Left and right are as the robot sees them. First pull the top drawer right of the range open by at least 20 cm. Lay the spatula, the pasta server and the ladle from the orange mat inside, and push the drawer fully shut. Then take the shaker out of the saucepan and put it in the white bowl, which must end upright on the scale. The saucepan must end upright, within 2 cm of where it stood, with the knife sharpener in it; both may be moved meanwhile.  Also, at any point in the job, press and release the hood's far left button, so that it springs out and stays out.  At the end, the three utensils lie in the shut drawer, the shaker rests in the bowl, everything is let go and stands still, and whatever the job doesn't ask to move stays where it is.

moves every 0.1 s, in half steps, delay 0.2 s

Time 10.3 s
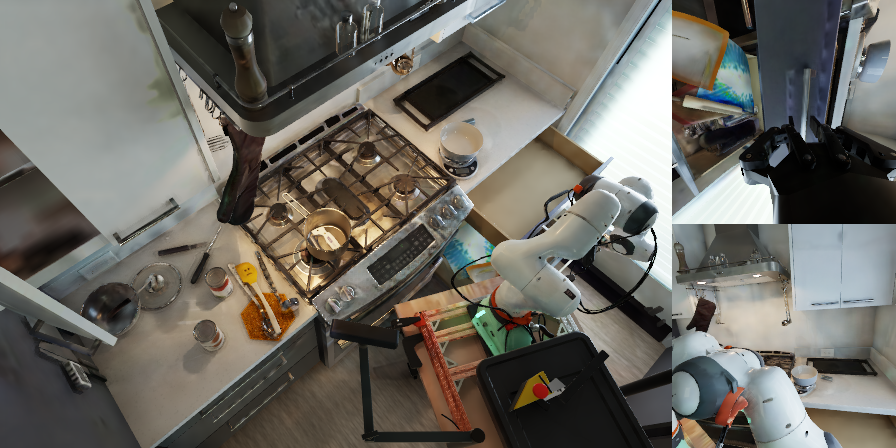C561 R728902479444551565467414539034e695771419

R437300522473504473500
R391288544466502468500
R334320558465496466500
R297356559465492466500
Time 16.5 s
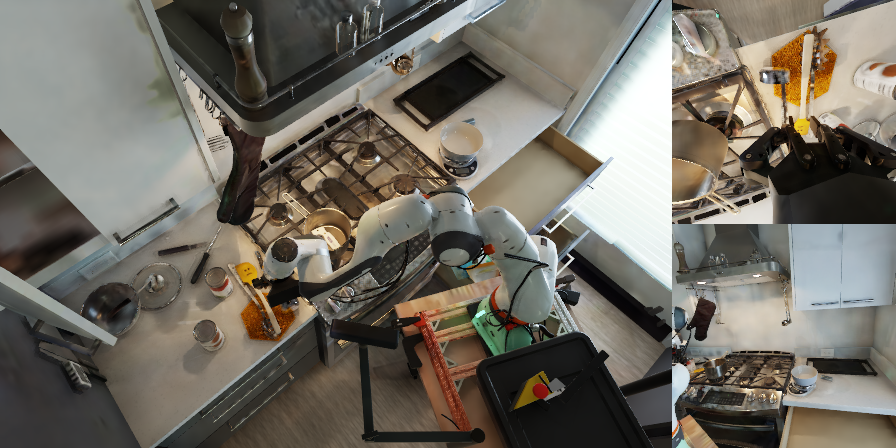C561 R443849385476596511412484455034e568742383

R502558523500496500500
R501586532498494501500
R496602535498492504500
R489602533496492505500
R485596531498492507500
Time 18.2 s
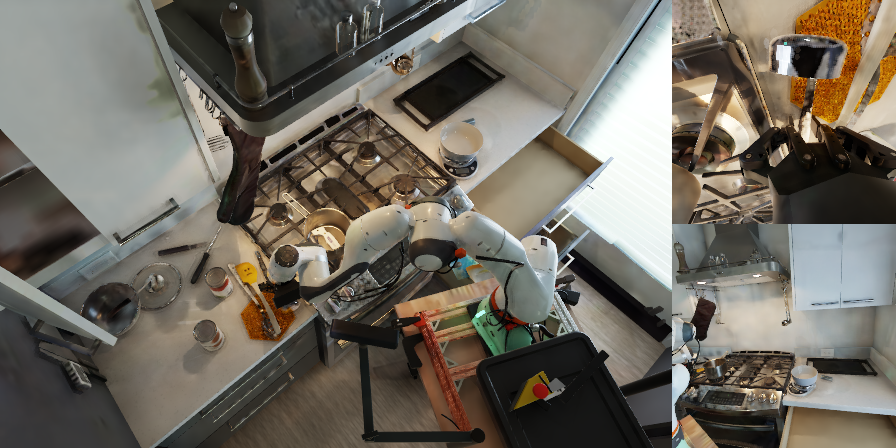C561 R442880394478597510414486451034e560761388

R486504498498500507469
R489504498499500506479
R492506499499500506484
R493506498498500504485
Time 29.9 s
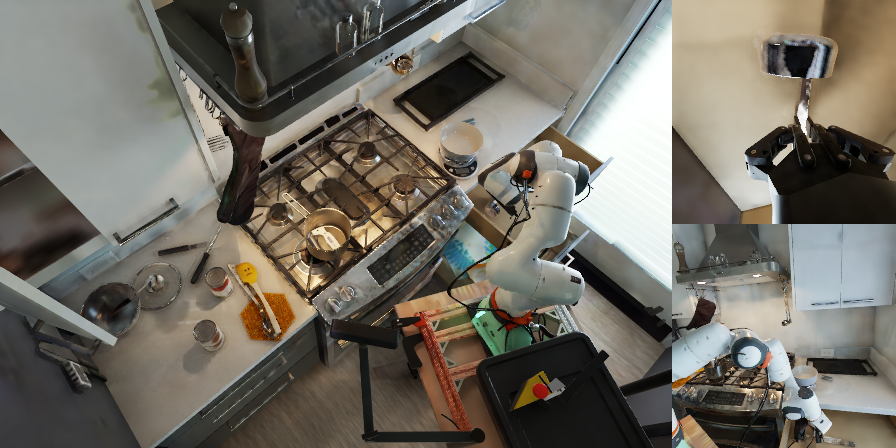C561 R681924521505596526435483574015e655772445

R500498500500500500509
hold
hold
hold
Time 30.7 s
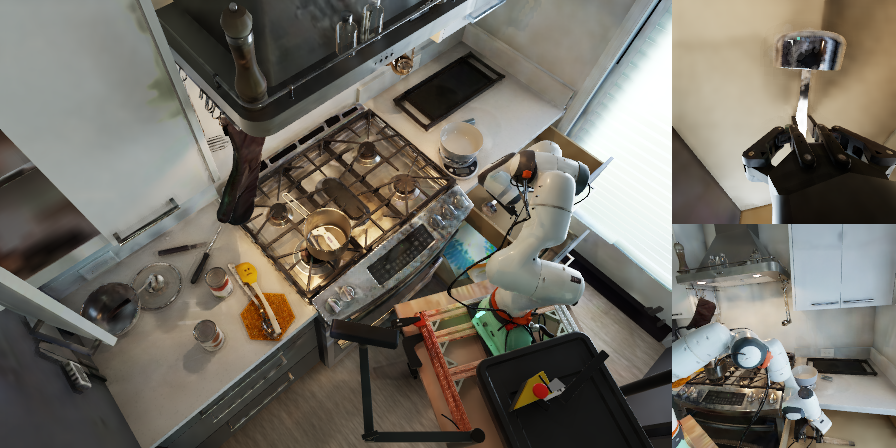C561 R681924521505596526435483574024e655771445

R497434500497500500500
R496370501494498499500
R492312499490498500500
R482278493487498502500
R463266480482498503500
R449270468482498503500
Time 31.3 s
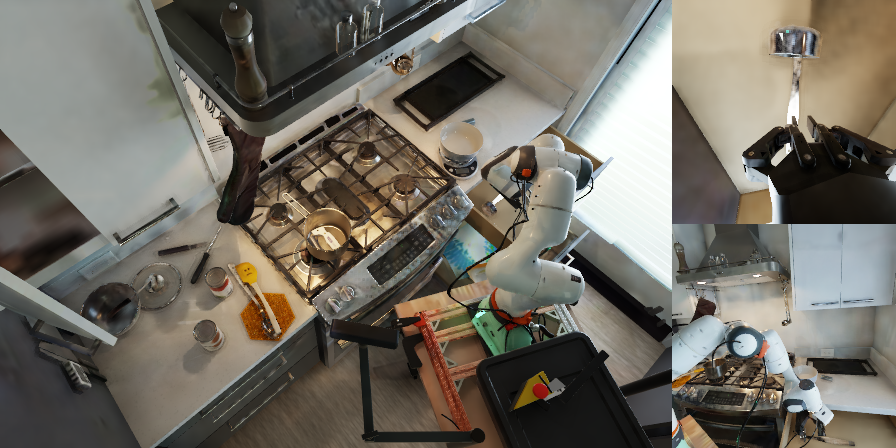C561 R682913523506596527434484573024e653764444

R422286456482498503500
R402300448482498503500
R371326441487488502500
R349344438491480502500
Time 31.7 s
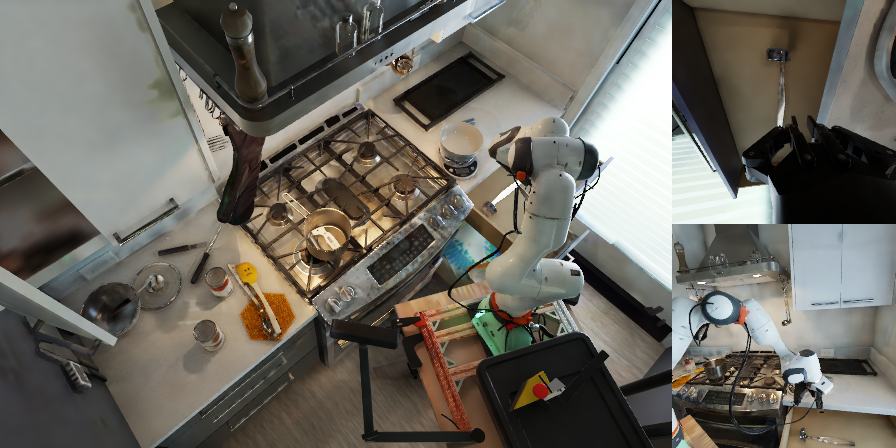C561 R678879525506598521432488572024e641739433

R327372432493474500500
R316392427494472502500
R310414425496472501500
R308426426496472501500
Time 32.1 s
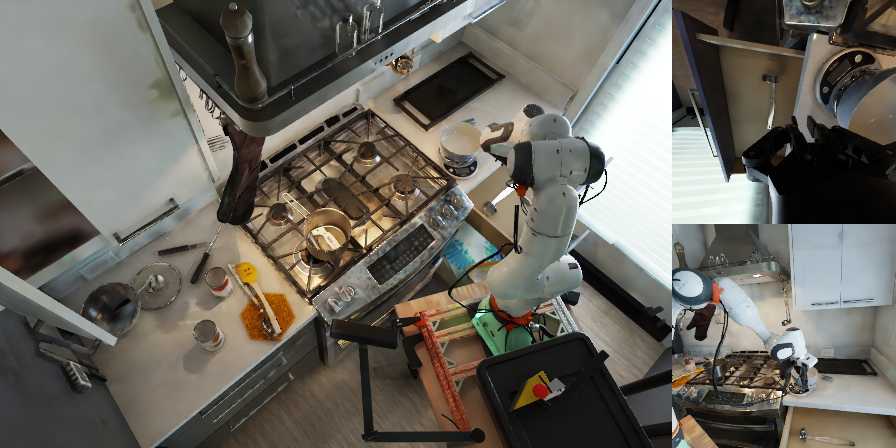C561 R654853518504598518423492564024e631721415

R308434429496474501500
R307438432497474502500
R307440432498474501500
R310442432497474500500
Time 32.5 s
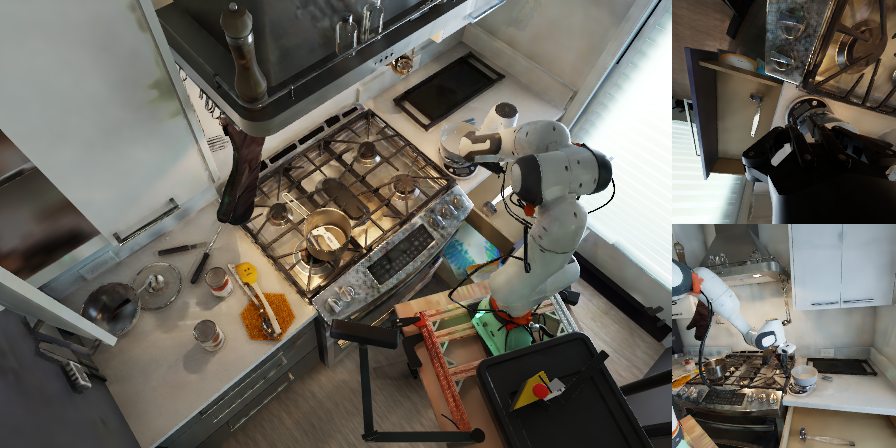C561 R624844508502599517414493551024e627714401

R312444428497474500500
R314446424497474500500
R316450420497474500500
R319454418497474500500
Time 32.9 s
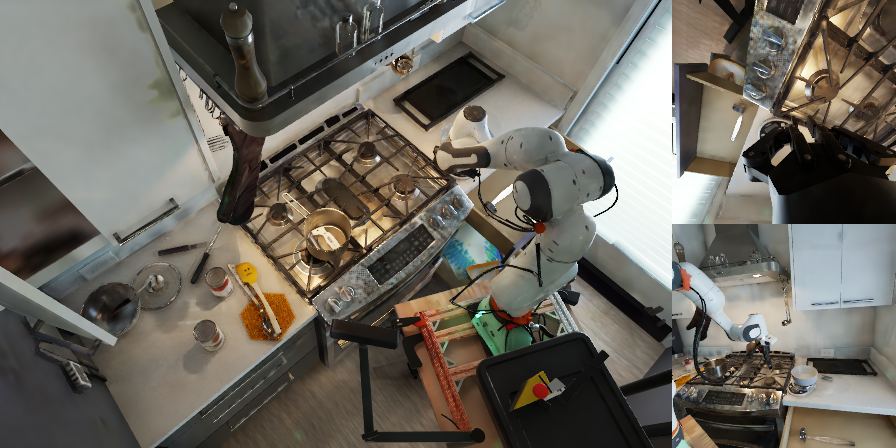C561 R594837497499599517407493537024e625711392

R320458415500474500500
R320462412502472499500
R320464409504470499500
R321468406507470500500
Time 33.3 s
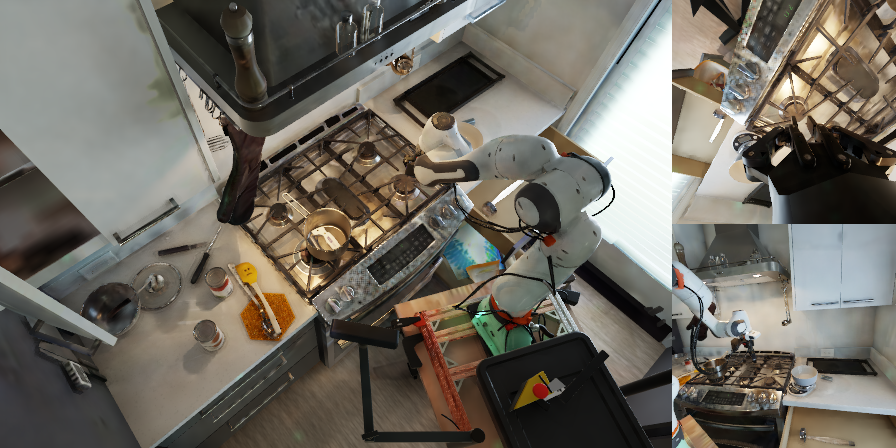C561 R566832484496598517403492521024e623709386

R321470404507470500500
R321472404508470501500
R319478400508468501500
R316484400508468504500
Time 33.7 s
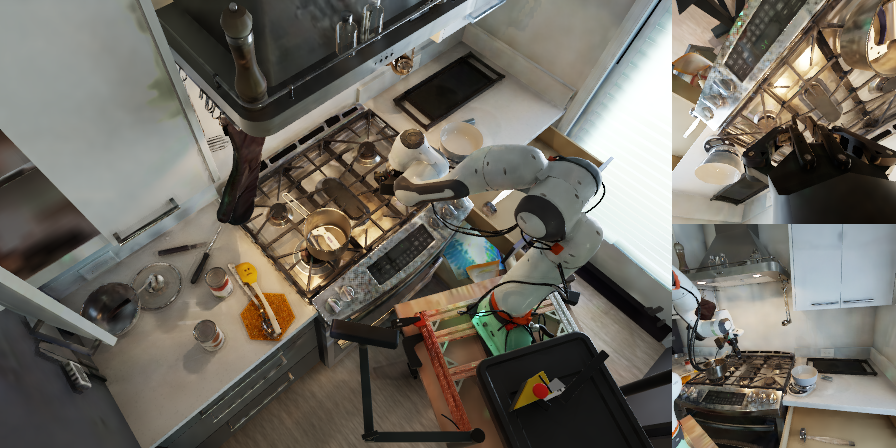C561 R540829467492598520400492503024e619709382

R315492398507470502500
R312498398508470504500
R308502396508470504500
R305504396508470504500
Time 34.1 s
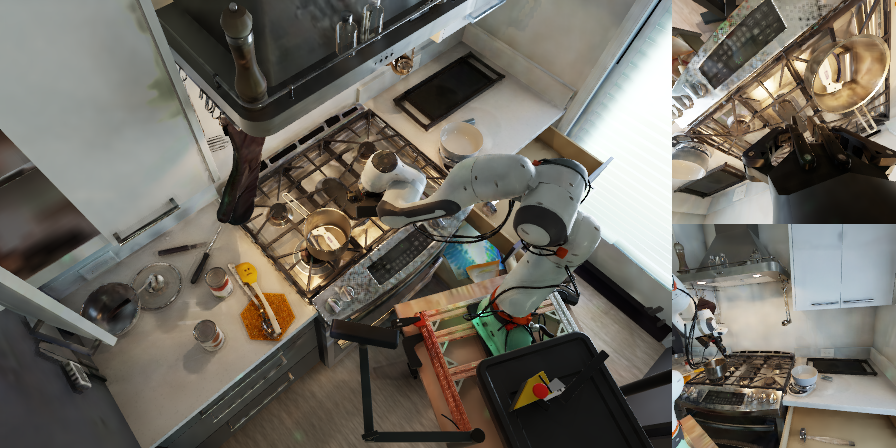C561 R519826451488597523401491486024e615710381

R303506392505470504500
R301506394505470504500
R304514391506470501500
R309522390507470500500
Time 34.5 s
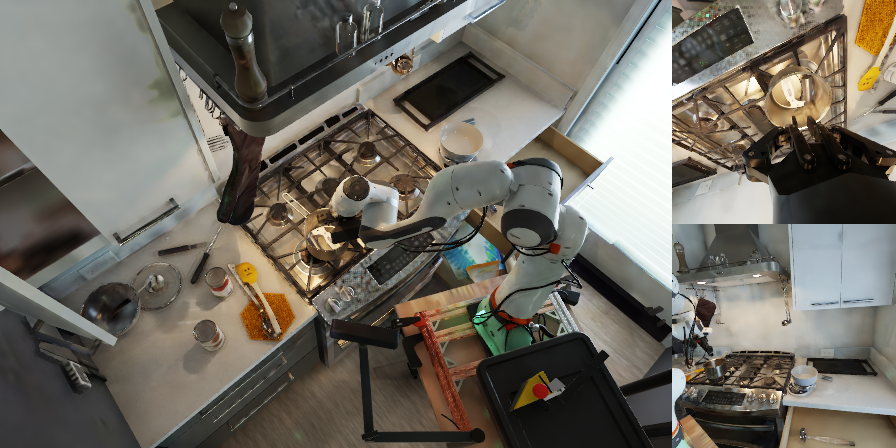C561 R494826432482595525406491468024e606713382

R315542386506478498500
R320560382503488498500
R329584380
R335602381
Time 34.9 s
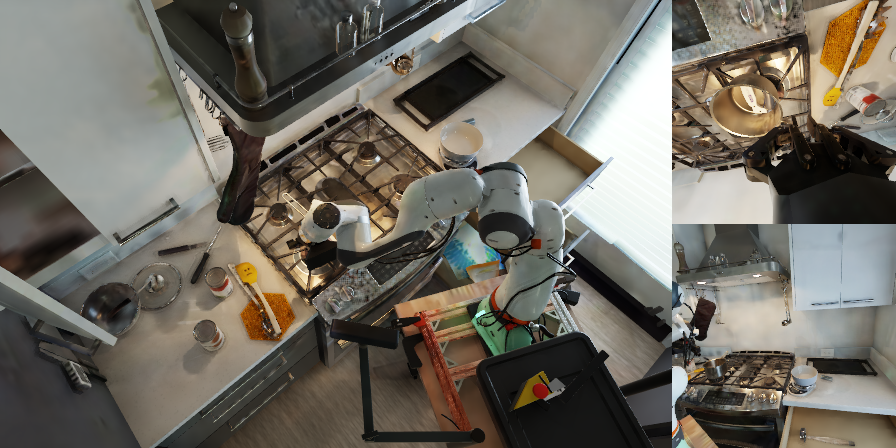C561 R467828410475593525414491449024e591721384

R344624397
R351640414502506499500
R371658457502506499500
R388668493502508499500
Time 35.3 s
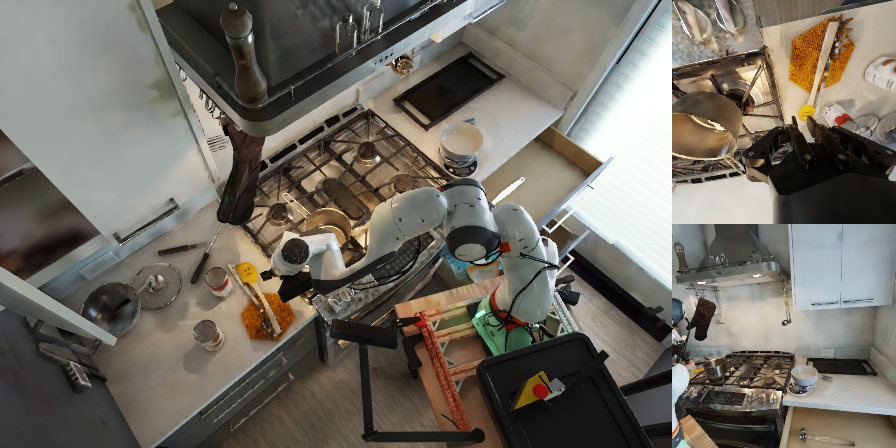C561 R447841390475594524416491447024e574736382

R418624516504508499500
R442576523504508499500
R458530517506506501500
R469502508504504502500
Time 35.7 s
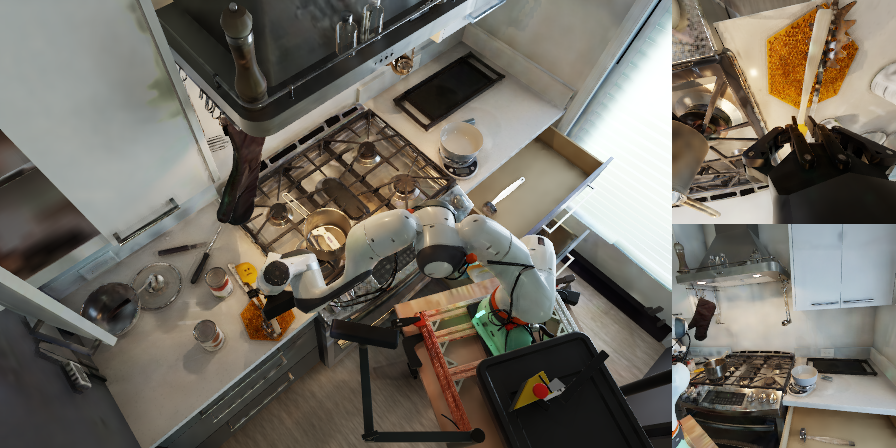C561 R435863385476594523415491448024e561754380

R479494506504504499500
R487498502504504499500
R491504502
R493506500
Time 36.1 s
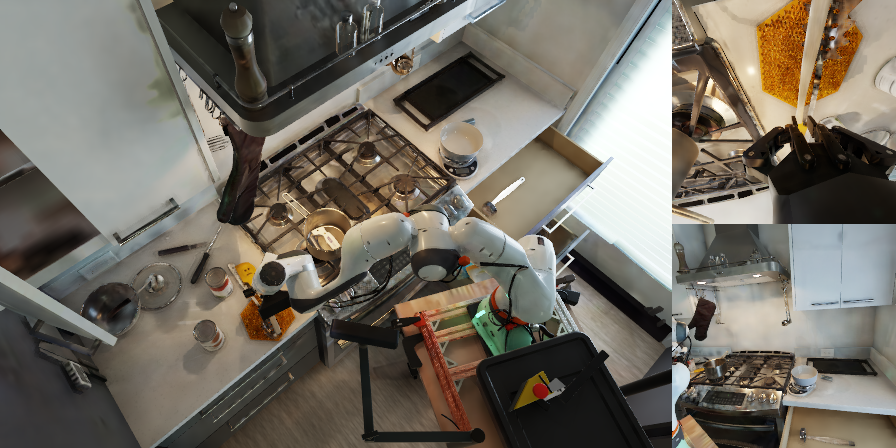C561 R432864387475594524415491448024e559760380

R495506504
R498502504
hold
hold
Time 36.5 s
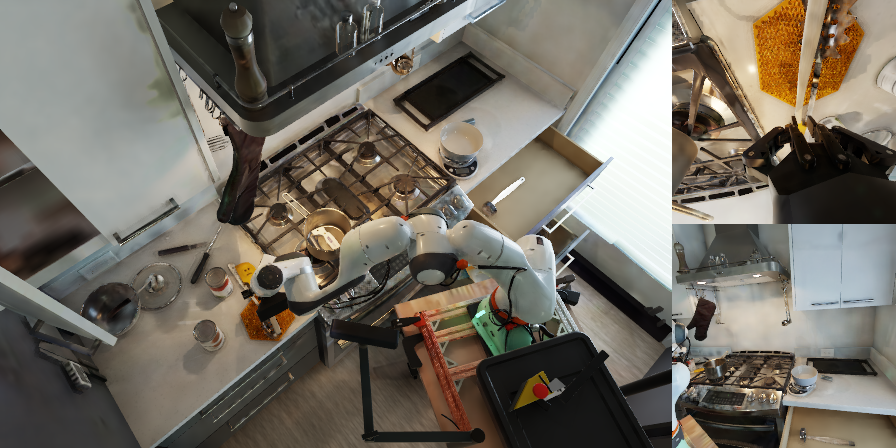C561 R431865387475593526415492449024e558761379

R503498498
R505498496
R505498496
R503498498
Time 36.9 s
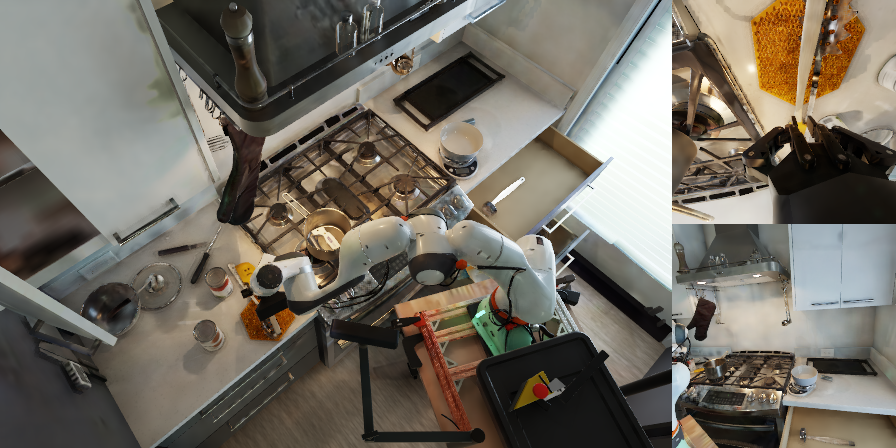C561 R430865387475593526414491449024e558762379

R503498498
R503498498
R504498499
R501510502
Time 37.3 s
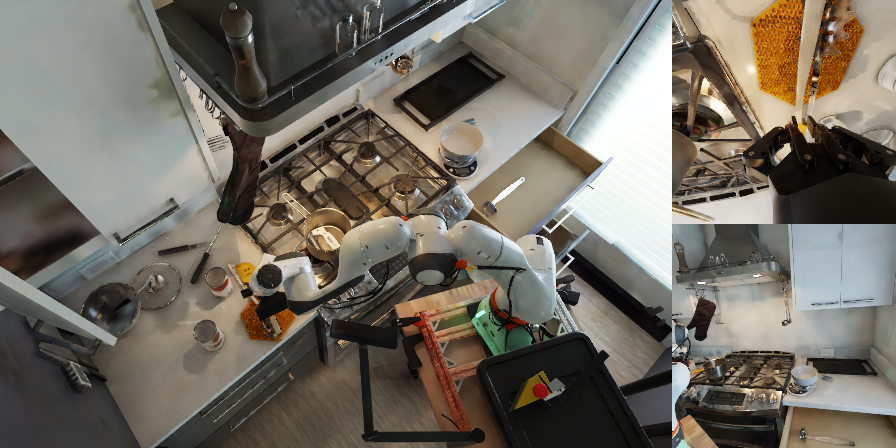C561 R431865387475593526414491450024e557762379

R496522505
R493534508
R490542510
R484544512
R480540513
R477536512
R478532511
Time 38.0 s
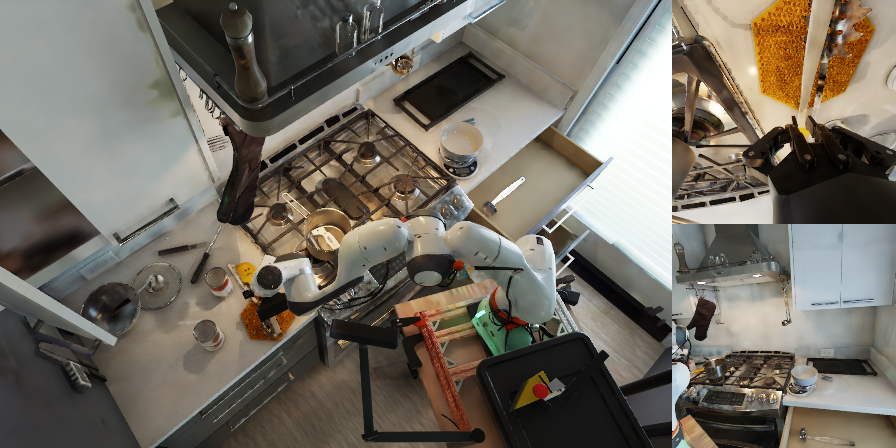C561 R431870388477594526414492450024e557764379

R479526508
R479524508
R479524508
R480526510
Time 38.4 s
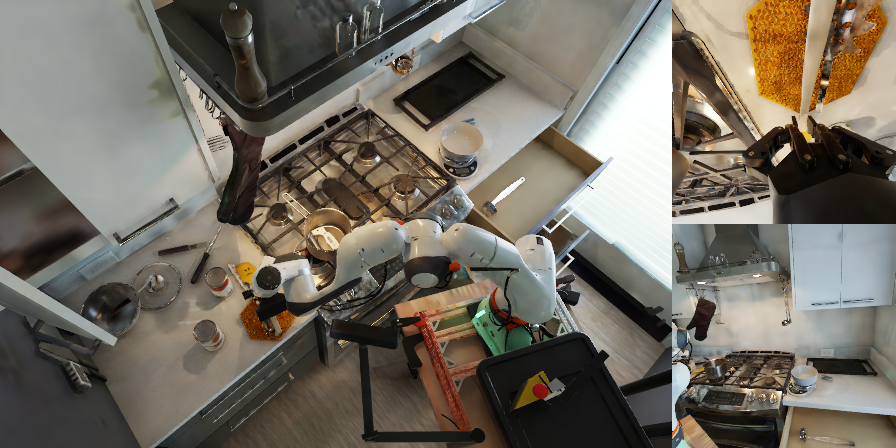C561 R430873389477594525413492451024e556768379

R482522509
R482516506
R484512505
R485508504
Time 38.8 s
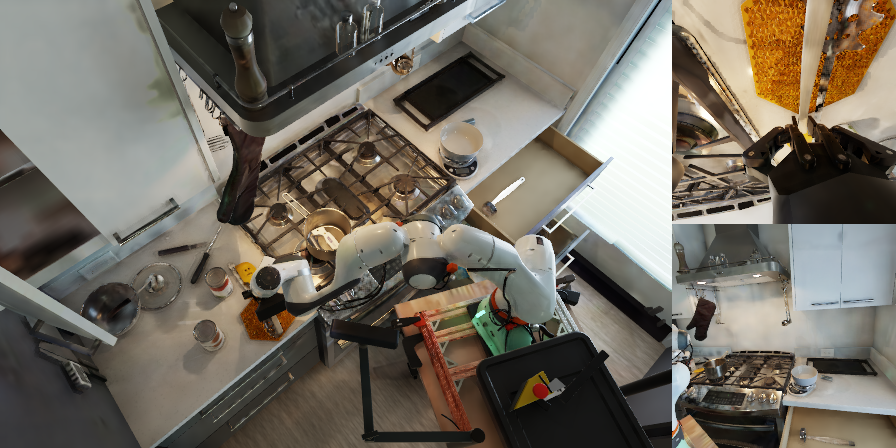C561 R430876390477594525413492451024e555771379

R487506502
R487506502
R488506501
R490506500
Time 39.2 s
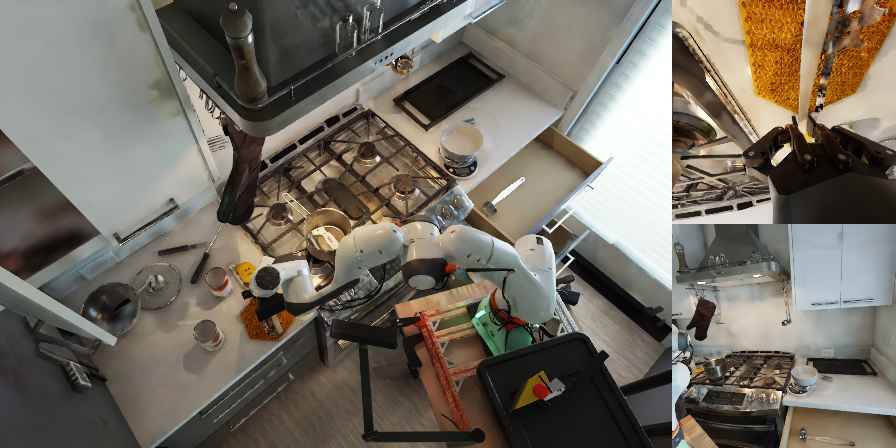C561 R429876390477594525413492451024e555772379

R494504499
R496502498
hold
hold
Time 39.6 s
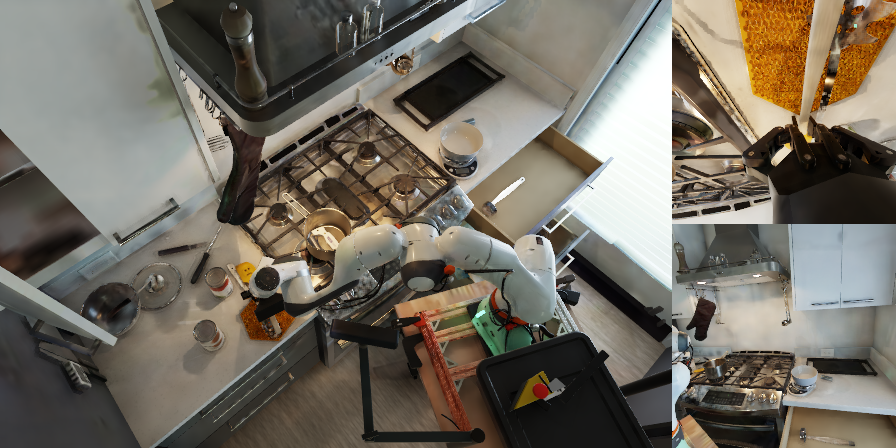C561 R428877390476594526414492450024e554773379

hold
R501498502500500500476
R501500502500500500476
R503500500500500500479
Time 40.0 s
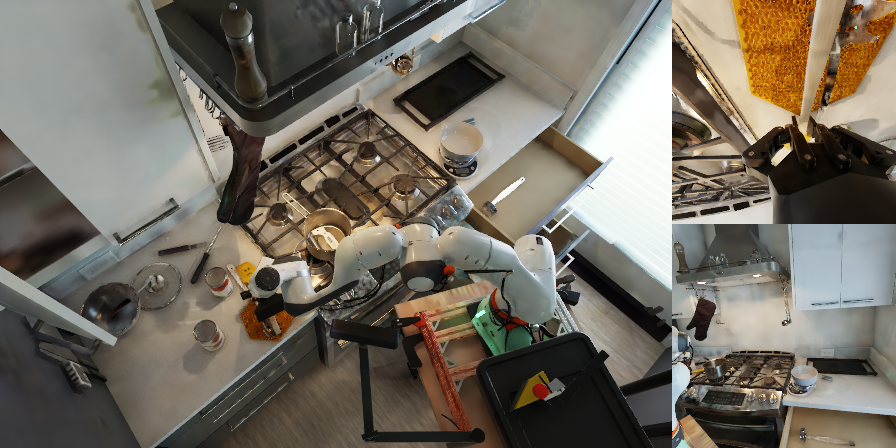C561 R427877390476594526414491449024e554774379

R503500500500500500483
R503500500500500500483
R503500500499500498483
hold
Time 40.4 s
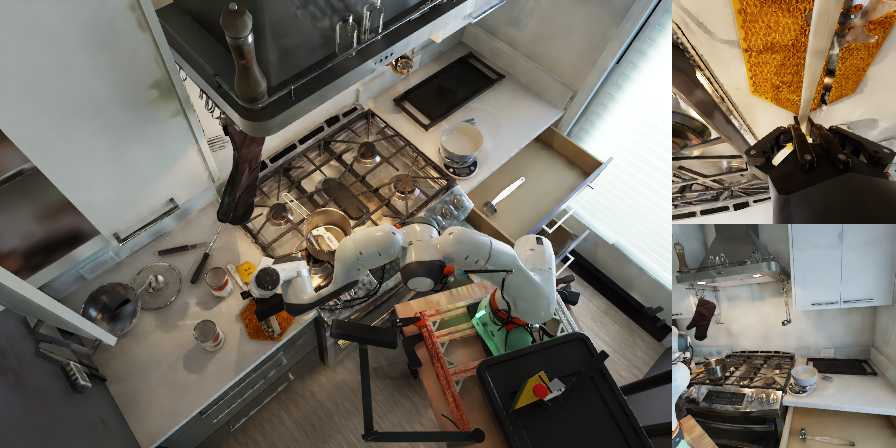C561 R427877390475594525414491449017e554773379

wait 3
R506474501
R511450502
R517416502
R524388502
R538350501
R552326499501500494490
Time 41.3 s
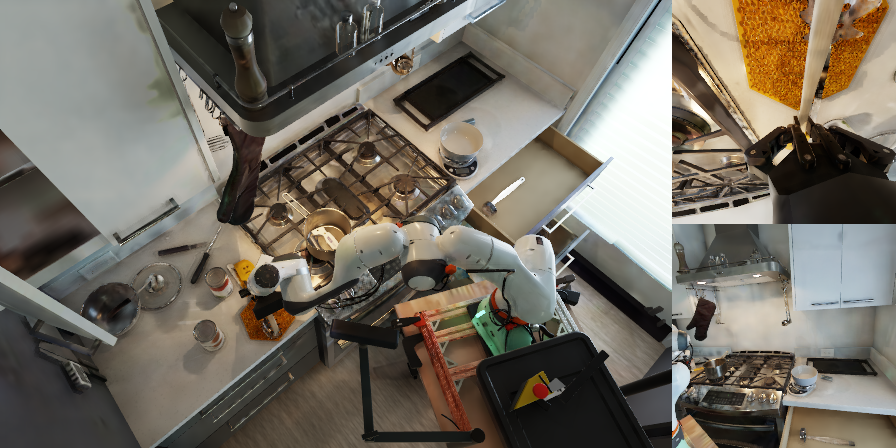C561 R426872390474593525414490449017e555770379

R570314510501500492490
R587312523501500492490
R607330547501500492490
R623348568501500492490
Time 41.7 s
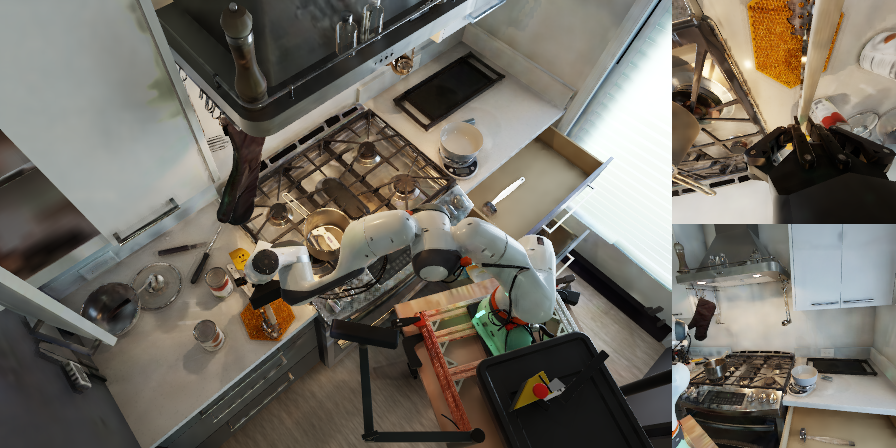C561 R427848392472593525415488449017e561755380

R608402554501500492490
R584448530501500492490
R558484501501500492490
R538502484501498494490
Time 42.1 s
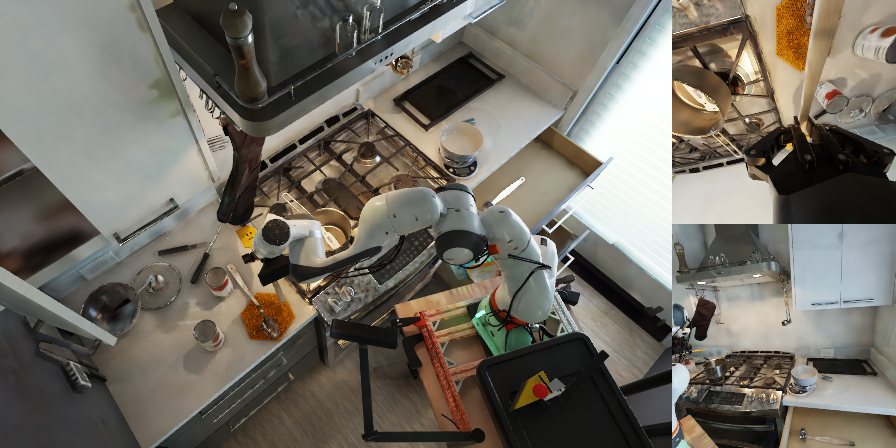C561 R437826401473593525414489450017e571739383

R525504484
R519498488
R513490498
R508486501
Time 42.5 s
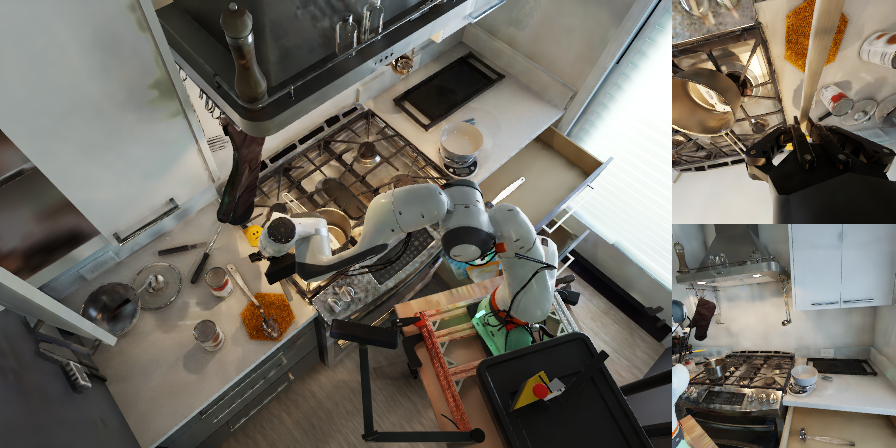C561 R442826401475594525414491449017e574735383

R505490504
R504496505
R500500503
R497504502
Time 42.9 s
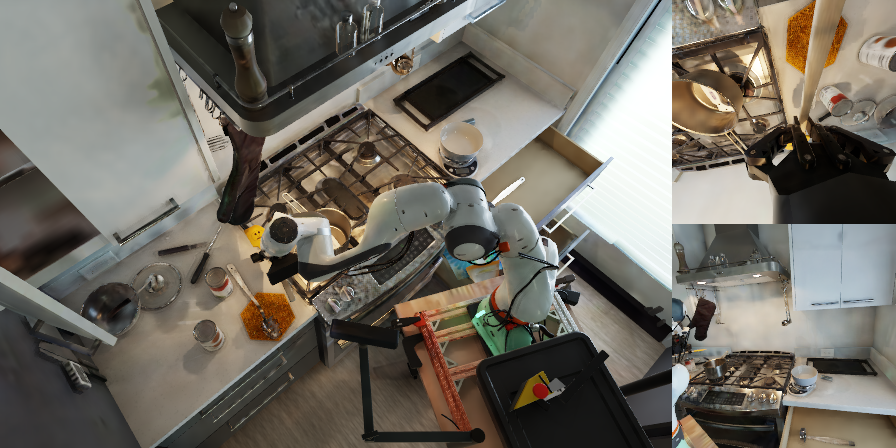C561 R443825400475594525415491449017e575733383

R496504501
R496502501
R496502501
R496502501
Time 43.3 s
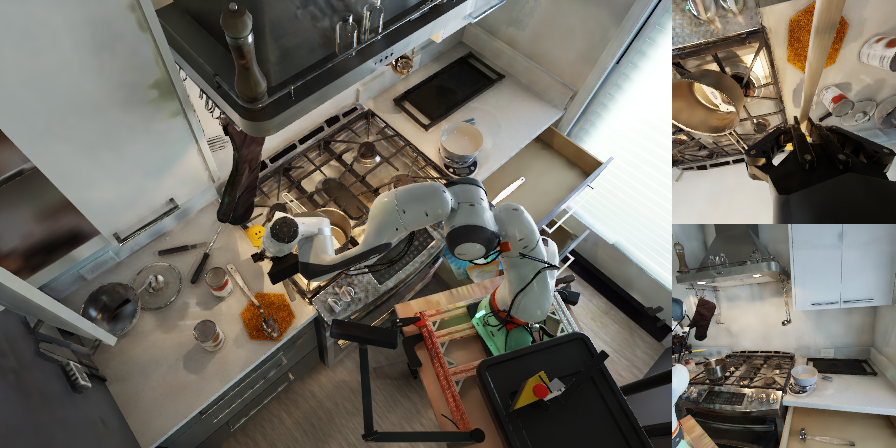C561 R444825400475594525415491449017e576733383

R496502501
R496502501
R496502501
R546504538497510500490
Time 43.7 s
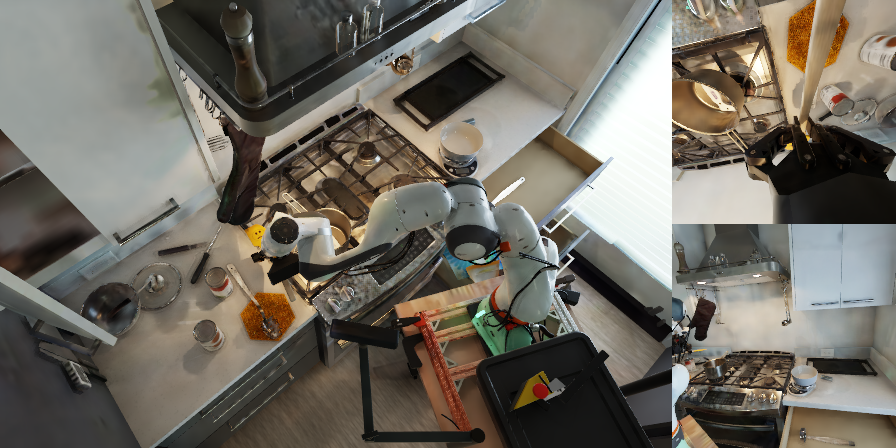C561 R444825400475594525414491449017e576733384

R597504577494520499490
R647502610493526498490
R675494624490528500490
R691486620488530501490
R696484613488530501490
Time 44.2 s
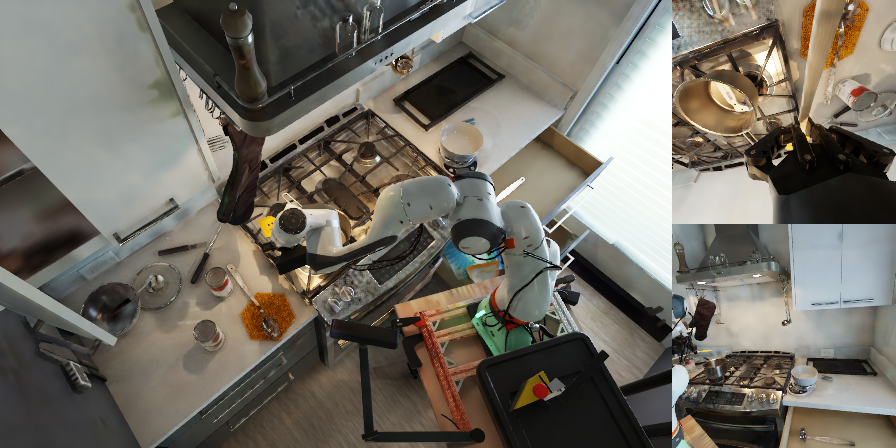C561 R454827412480594527410493457017e581729386

R696486606488528501490
R692486604490528503490
R688488605490526503490
R684488607489526506490
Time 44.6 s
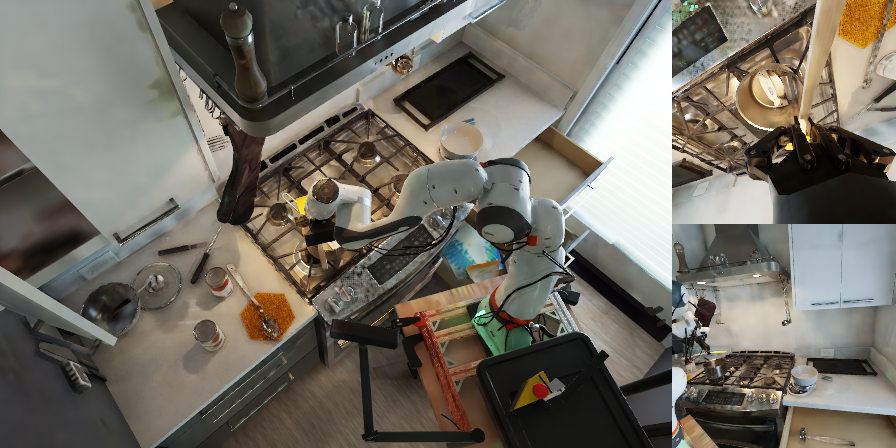C561 R481827432487596525404493474017e596719388

R679488606489526506490
R677488608490526507490
R676488603492526506490
R674488600492526506490
